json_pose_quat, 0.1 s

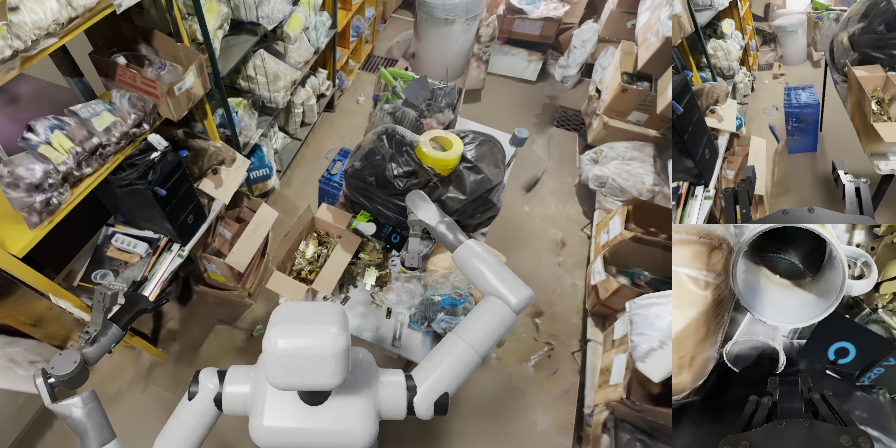R 533 -300 120, 26 -15 -95, 14 98 -11, 20. L 255 435 282, 89 -37 -25, -38 -92 -1, 72. Camera -138 -31 1199, 55 0 -84, 2 -100 2
{"right": {"position": [0.533, -0.300, 0.120], "rotation": [0.138, 0.060, 0.986, -0.066], "gripper": 0.020}, "left": {"position": [0.255, 0.435, 0.282], "rotation": [0.117, 0.776, -0.156, 0.600], "gripper": 0.072}}

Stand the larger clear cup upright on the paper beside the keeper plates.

{"right": {"position": [0.535, -0.304, 0.115], "rotation": [0.136, 0.060, 0.986, -0.072], "gripper": 0.015}}
